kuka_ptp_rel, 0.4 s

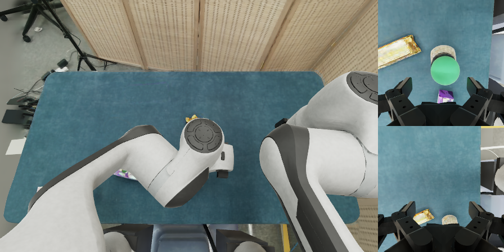R joints 0 -39 -1 -154 1 113 46, 324 -255 299, -4 2 -100, -100 4 4, 85. L joints -23 -17 -22 -152 -7 135 6, 291 -32 199, 1 2 -100, -100 1 -1, 85. Camera 168 -22 861, 38 3 -93, 6 -100 0

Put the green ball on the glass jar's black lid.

L: PTP_REL {A1 0.24, A2 0.11, A3 -0.42, A4 -0.11, A5 0.38, A6 0.26, A7 -0.54}
L: GRIP(85.0)
